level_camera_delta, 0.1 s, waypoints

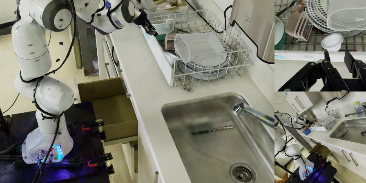R 82 909 1431, 57 77 28, 29 13 -95, 34. Camera 1139, 0 67 74, 100 0 0

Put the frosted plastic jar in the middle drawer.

R545494517498493498499
